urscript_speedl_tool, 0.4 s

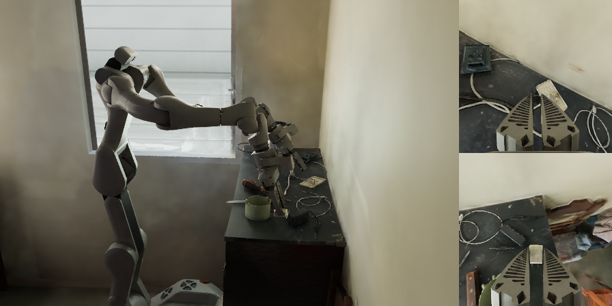R 190 726 1382, 31 95 -10, -31 0 -95, 34. L 350 751 1868, 62 78 -4, 27 -26 -93, 20. Camera 814, 0 34 94, 100 0 0

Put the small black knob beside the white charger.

speedl(in_tool([-0.041, -0.135, -0.041, 0.07, -0.03, -0.24]), a=5) # right
rq_move(211) # right
speedl(in_tool([0.008, -0.028, -0.087, -0.42, -0.05, 0.58]), a=5) # left
rq_move(246) # left
